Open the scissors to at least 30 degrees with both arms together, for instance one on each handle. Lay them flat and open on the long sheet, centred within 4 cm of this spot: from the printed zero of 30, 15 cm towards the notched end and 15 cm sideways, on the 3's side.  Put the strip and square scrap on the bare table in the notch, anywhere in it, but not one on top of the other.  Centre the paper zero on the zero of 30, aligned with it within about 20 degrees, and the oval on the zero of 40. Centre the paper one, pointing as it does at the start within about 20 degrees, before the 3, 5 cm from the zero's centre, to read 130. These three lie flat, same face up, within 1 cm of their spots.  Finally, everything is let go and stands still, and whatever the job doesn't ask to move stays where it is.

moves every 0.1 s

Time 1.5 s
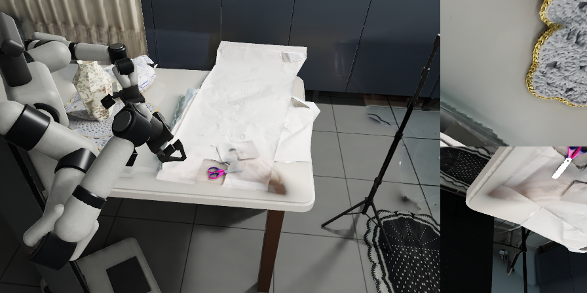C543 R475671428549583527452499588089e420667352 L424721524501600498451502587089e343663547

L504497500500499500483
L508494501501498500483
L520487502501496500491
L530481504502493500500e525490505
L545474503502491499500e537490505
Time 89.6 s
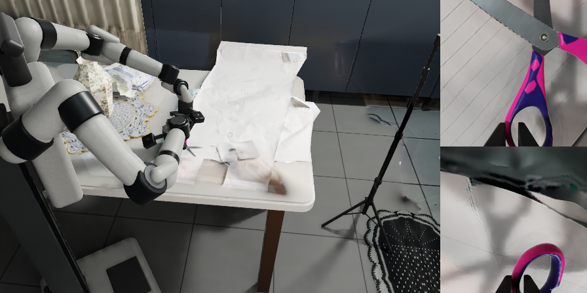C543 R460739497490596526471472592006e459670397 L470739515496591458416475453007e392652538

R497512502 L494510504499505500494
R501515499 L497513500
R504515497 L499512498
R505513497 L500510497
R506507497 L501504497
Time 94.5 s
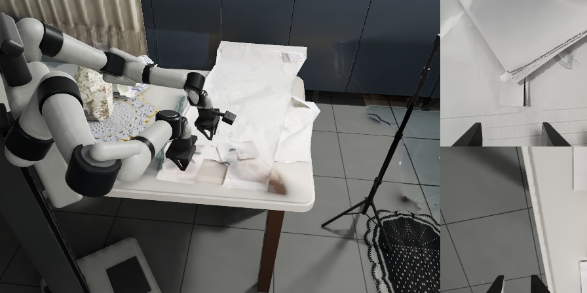C543 R476709446499600502530498595014e445626366 L495739516517598495466501406032e412663520

R511491479497508499500 L501505498
R503498488498504500500 L502501496
R501501494 L501501497
R499502496 L501501497
R499503497 L501501497
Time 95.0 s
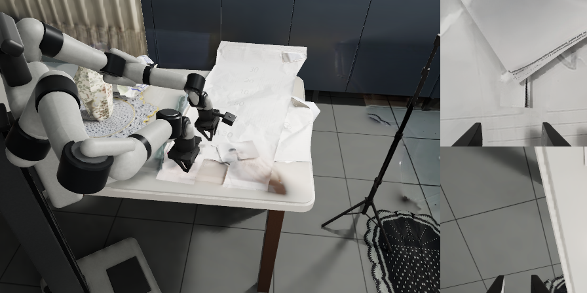C543 R478707443501600501535499594014e443623365 L495740516517599495466501406032e413663519

R499503497 L501501498
R499503497
R499502497
R500501498
hold
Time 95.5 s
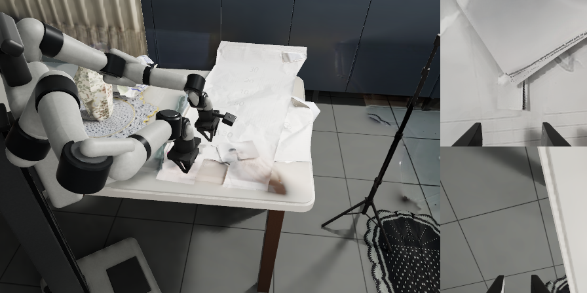C543 R478708442500600500535500594014e443623365 L495740516517598495466501406032e413663519

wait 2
L501503500
L502505499
L503509499
L502512500
L501513499
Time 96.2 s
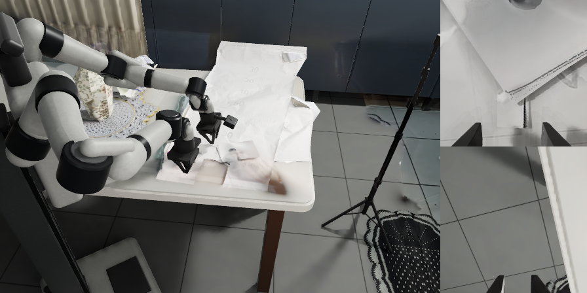C543 R478708442500600500535500594014e443623365 L497743515518598495465502406032e414664517

L500512499
L499509500
L498508501
L498507501
L497508501
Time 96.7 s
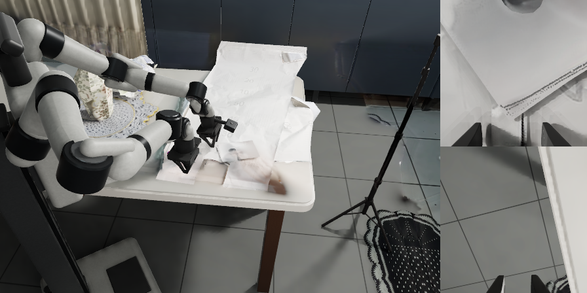C543 R478708442500600500535500594014e443623365 L497747515518598495465501406032e415665515

L497505500
L497503501
L497503501
L497503502
L497503501
L497503501
L498502501
L498503501
L498502500
L498502500500499501468
L498502500500499501468
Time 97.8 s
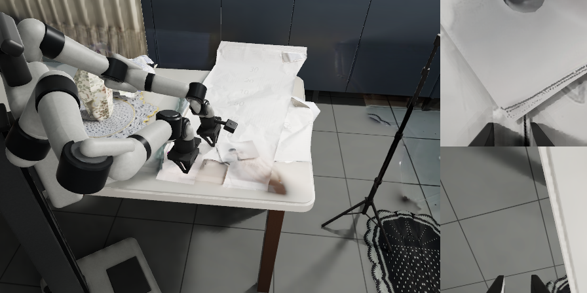C543 R478708442500600500535500594014e443623365 L497747515518598495465502406019e415665515

L498502500500499501481
L498502500500500501483
L498502500500500500483
L498502500500500500483
L498502499
L498502500
L498502500
L499502499
L499502499
L499501499
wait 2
L499500500
L500498500
L498498501
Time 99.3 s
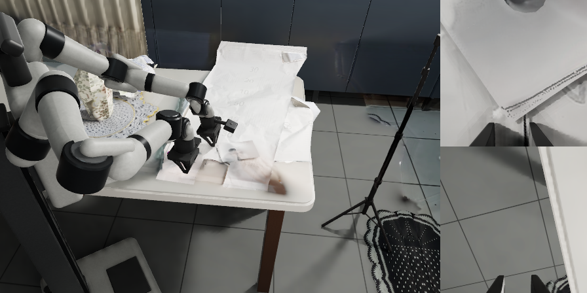C543 R478708442500600500535500594014e443623365 L497747515518598495466502406018e414665516

L496497501
L493498504
L493498506
L492497507
L491497508
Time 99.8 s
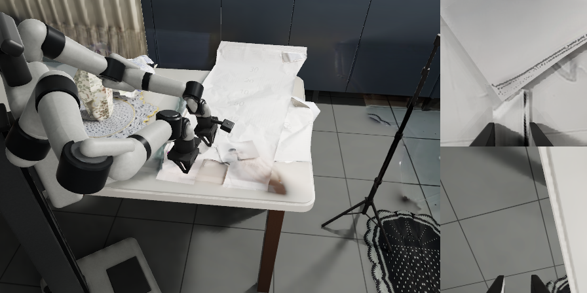C543 R478708442500600500535500594014e443623365 L494747515517598493466500406018e411667519

L492497508
L492496508
L495496506
L499497504
L502497503
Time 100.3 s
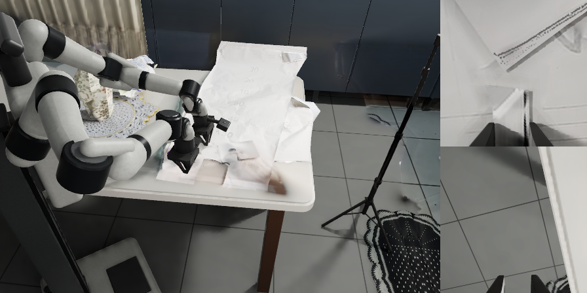C543 R478708442500600500535500594014e443623365 L491747516517598494466500406018e408668522

L502497503
L502496503
L502496502
L502497503
L502497502
L501498501
L501498500
hold
L501498501
L501499500
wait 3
L501498499
L500496499
L500492497
L500490496
L501493491500502500490
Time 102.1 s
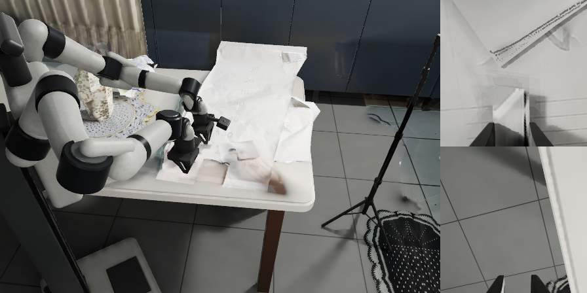C543 R478708442500600500535500594014e443623365 L491744515517598495465501406018e408667522

L502496486500504500490
L502499478499507501490
L503499472498508501490e508492493
L505498469498508500490
L506499471499508499490
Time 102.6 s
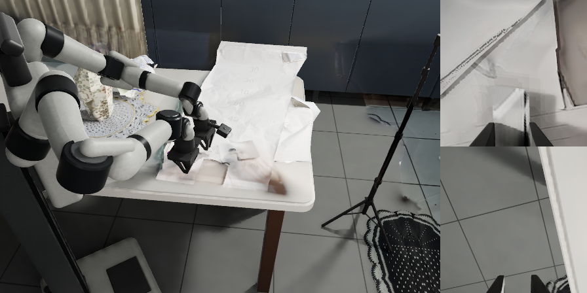C543 R478708442500600500535500594014e443623365 L492743504516598492455500411018e411665519

L505501471499508500490
L505501471499508500490
L507500472499508500490
L506500473499508500490
L506500473499508500490
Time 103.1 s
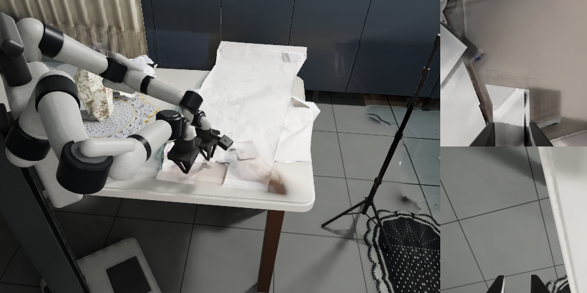C543 R478708442500600500535500594014e443623365 L494744491514598490443500418018e415664514

L506500473499507500490
L505501476499506500490
L505502478499506500490
L504504485500504500490
L503505489500503500490
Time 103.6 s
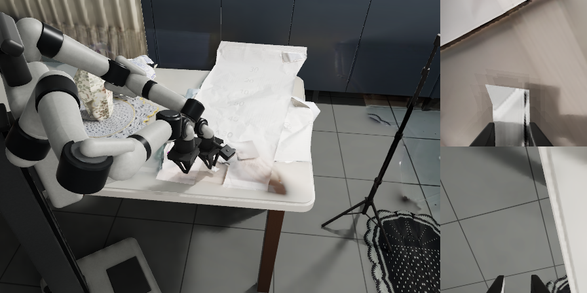C543 R478708442500600500535500594014e443623365 L496744481514598489435500424018e418663508

L502507492
L500509493
L499508495
L499507497
L500505499
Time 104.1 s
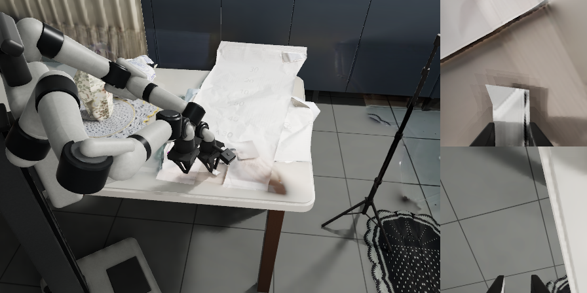C543 R478708442500600500535500594014e443623365 L497746479514598489435500424018e419664506

L499505499
L499504498499500500514
L500503499499500500513
L500503499499500500511
L500502499
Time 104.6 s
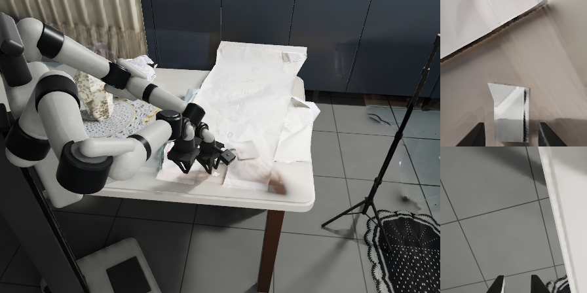C543 R478708442500600500535500594014e443623365 L497747479514598488434500425029e419664506

L500502499
hold
hold
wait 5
L500496500
L500492500
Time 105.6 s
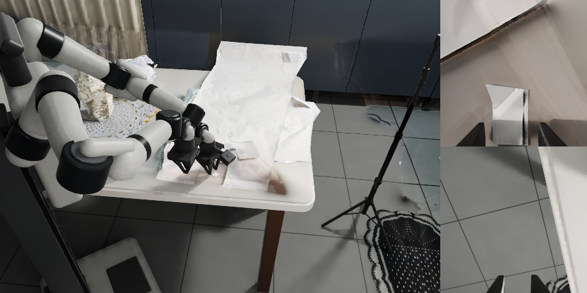C543 R478708442500600500535500594014e443623365 L497748479513598488434500425029e419664506

L499489502
L498486503
L497490507501500500471
L495495510501500500471
L489498517500499501485
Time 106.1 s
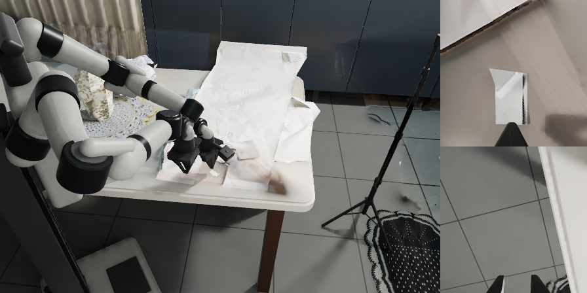C543 R478708442500600500535500594014e443623365 L495744480514598487434499425000e417663510

L483498523
L483499526
L485501525
L491503516
L495505510
